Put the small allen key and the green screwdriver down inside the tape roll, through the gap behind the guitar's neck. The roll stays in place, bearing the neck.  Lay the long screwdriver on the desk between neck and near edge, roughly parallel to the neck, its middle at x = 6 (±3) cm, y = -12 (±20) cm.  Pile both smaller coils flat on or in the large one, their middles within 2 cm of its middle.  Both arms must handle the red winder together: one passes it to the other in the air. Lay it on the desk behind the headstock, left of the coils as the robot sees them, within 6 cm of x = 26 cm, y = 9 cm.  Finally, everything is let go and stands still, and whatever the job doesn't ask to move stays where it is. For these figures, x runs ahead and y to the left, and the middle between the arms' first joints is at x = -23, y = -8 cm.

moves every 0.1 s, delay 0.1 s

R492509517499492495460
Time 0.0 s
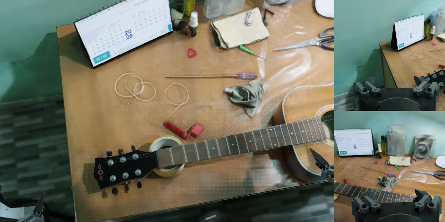C572 R580719306465557575591500542090e602678160 L421718279511558581599501486090e441672132

R484518533498484490460
R477524547498478487460
R474529553497475485466e575494599
R474531556497474484478e568482612
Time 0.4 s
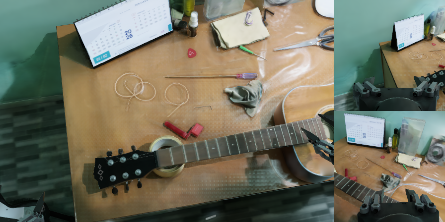C572 R572726320457564564577488563045e622680185 L421718279511558581599501486090e441672132

R477532555497475484489
R479535553496475484500
R479537553496475483500
R482543550497475483500
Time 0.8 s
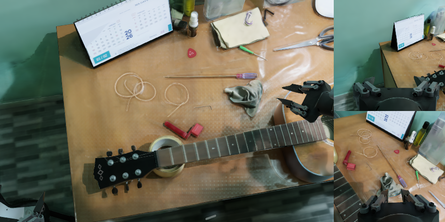C572 R562738339453575546549479585029e639675225 L421718279511558581599501486090e441672132

R481547548497475484500
R484546539497478486500
R488540534498482488500
R495524519498490493500
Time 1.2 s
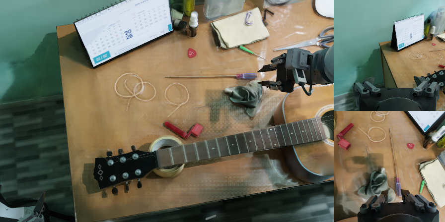C572 R553758358459588526506474597029e626681258 L421718279511558581599501486090e441672132

R499508506499498498500
R504501501
hold
hold
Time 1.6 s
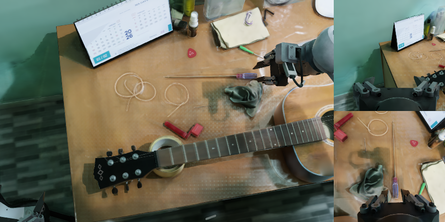C572 R552762361461589523500475597029e621682265 L421718279511558581599501486090e441672132

hold
R489513506
R478526512
R479530508
R492526505
R500514503499500499472
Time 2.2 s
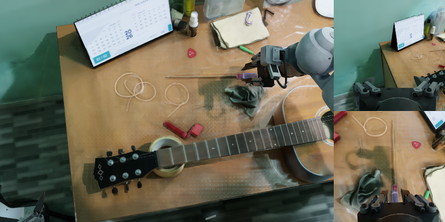C572 R546770363461589523499475597029e615687268 L421718279511558581599501486090e441672132

R498505500499500500472
R499501499500500500482
R499500500500500500488
R499500500500500500488
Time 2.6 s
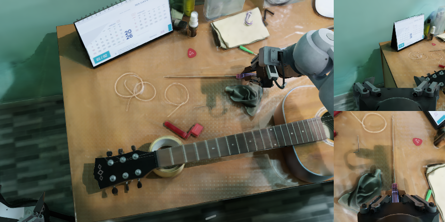C572 R546773364462590523500475597013e613687269 L421718279511558581599501486090e441672132

R499500500500500500488
R500489498
R500478496
R500470497
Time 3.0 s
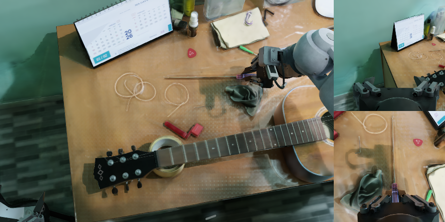C572 R546771363462590522500476597013e614687269 L421718279511558581599501486090e441672132

R500469497
R499480499
R499491502
R499498501
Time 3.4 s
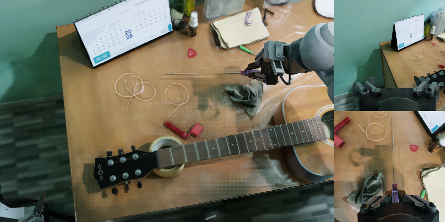C572 R547762362462590522500476597013e618684267 L421718279511558581599501486090e441672132

R499498501
R499498501
R499498501
R499498501
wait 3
R500481491500499500490
R499462481500497500490
R498452467501495500490
R496453453500495500490
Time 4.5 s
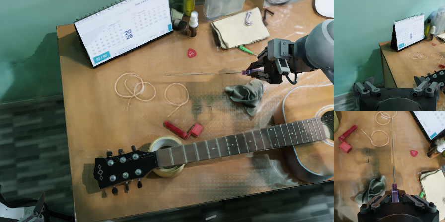C572 R546752357462590521498476597013e623681265 L421718279511558581599501486090e441672132

R495468439500494500490
R494481432501494500490
R494495426500494500490
R494498425500494500490
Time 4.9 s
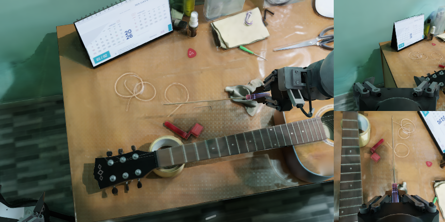C572 R545740333460590519491476597013e635672253 L421718279511558581599501486090e441672132

R495501425500495500490
R495501425500494500490
R496515430499495500490
R496529437499495500490
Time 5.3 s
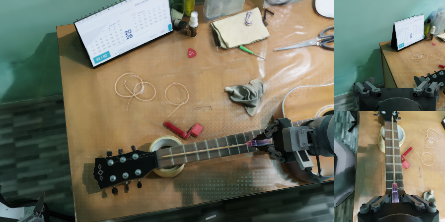C572 R544741305459589517485474595013e644661238 L421718279511558581599501486090e441672132

R497552459498497500490
R499567481
R500562494
R503550496
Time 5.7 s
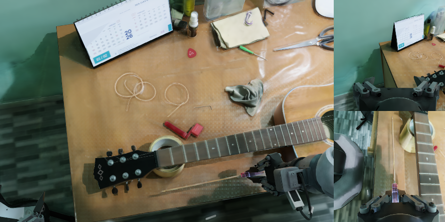C572 R542757293457589516481474595013e645663232 L421718279511558581599501486090e441672132

R502533498
R502522497e493515494
R501511498500500499514
R501505498499500500514
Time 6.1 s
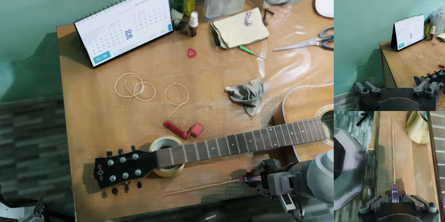C572 R543772292458590515481475595014e641671230 L421718279511558581599501486090e441672132

R500501499500500500512
hold
hold
R500502498
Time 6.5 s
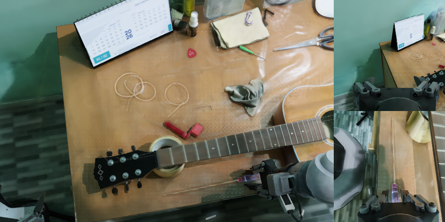C572 R543772292458590515482475595026e640672230 L421718279511558581599501486090e441672132

R500501499
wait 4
R501482499
R501464499
R500445501
R498436500
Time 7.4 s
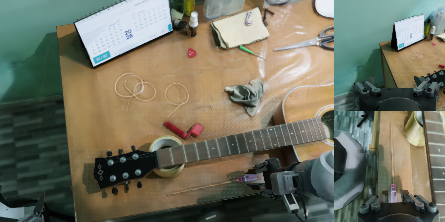C572 R544763291459590515482476595026e643668231 L421718279511558581599501486090e441672132

R492442511499494499512
R486452520498489498512e490518522
R475472544498483498509e470549547
R468490556496478498500
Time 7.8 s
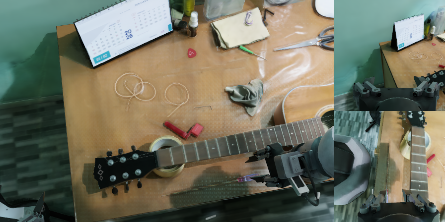C572 R540744295460591506470481593036e641666240 L421718279511558581599501486090e441672132

R466501561495477497500
R468505561494476495500
R471518554493476495500e448484588
R478530551494476494500
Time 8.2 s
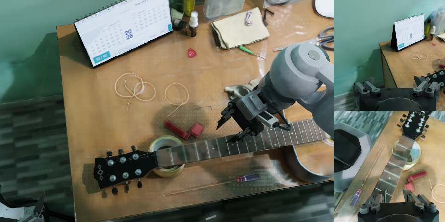C572 R525744315465592484438490577038e619680269 L421718279511558581599501486090e441672132

R487537539495479494500
R490536531495483495500e448484545
R498522517497492496500e471489524
R504507510
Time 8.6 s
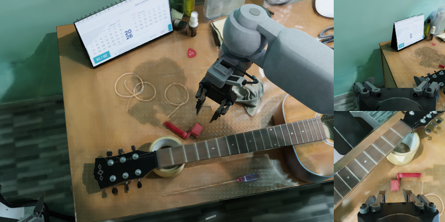C572 R518758328477592469418499557038e600673292 L421718279511558581599501486090e441672132

R503499504
R502499502
R501499501
R501499501
R501499501
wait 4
R496518493
R491536485500502500500
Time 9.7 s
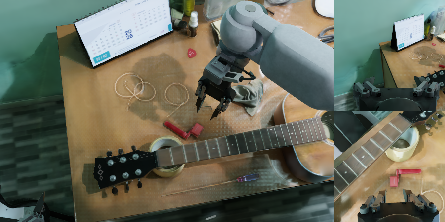C572 R518758330478593469418500557038e598672293 L421718279511558581599501486090e441672132

R491540482
R495532488e493500504
R497516497499500500463e496493506
R502505500500499499463
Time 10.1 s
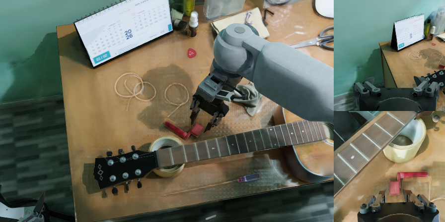C572 R515772325478592469419500558032e596675292 L421718279511558581599501486090e441672132

R499500501500500501474
R498500500500500501479
R499500500500500500479
R499500500500500500479
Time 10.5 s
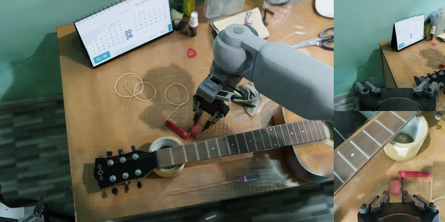C572 R516773325478593469418500558023e595674293 L421718279511558581599501486090e441672132

R499486501
R499471502
R498462505
R498462505e509472510
R498477502e506477509
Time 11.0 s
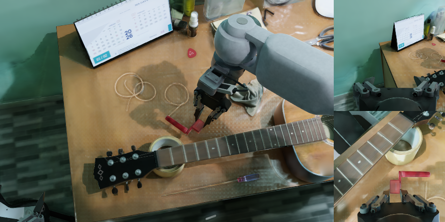C572 R515762326478592468419500558023e597670294 L421718279511558581599501486090e441672132

R502493503
R501501498
hold
hold
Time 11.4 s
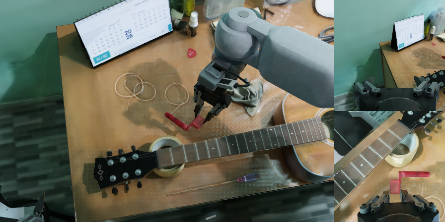C572 R515758326478593469418500558023e599665296 L421718279511558581599501486090e440672133

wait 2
R486495502503507502490 L513503512499508504460
R472490503505514504490 L527507524498516507460
R460485502507519506490 L539508536498523509461
R454483502508522506490e506502496 L544510540498526511480e415502555
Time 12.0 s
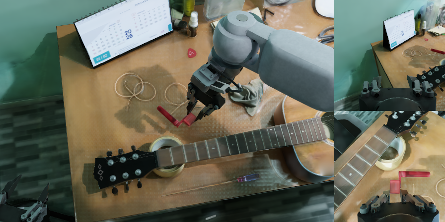C572 R508756328471593478428494569023e600666295 L428720286519561577595507471054e428673139

R451482501509522506490e501506496 L546512542498527512491e412496570
R451482500509522506490 L546514541497527512500
R456483498507519506490 L543515541497527512500
R461485497506516506490 L542516541497527512500
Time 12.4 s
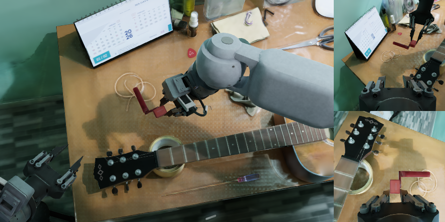C572 R489749331460592502457479588023e601669293 L447726302536569563575519437040e397673167

R477491498503509504490 L541518541497527512500e473504599
R491497495 L541518543498527512500e493516597
L536516540498525512500
L534513537499521509500
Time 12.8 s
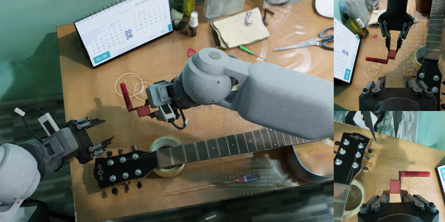C572 R482746330457590510468474591023e598673292 L463734317544578544542525413040e386676202

L518505523500511505500
L505500509
L499499503
L499499502
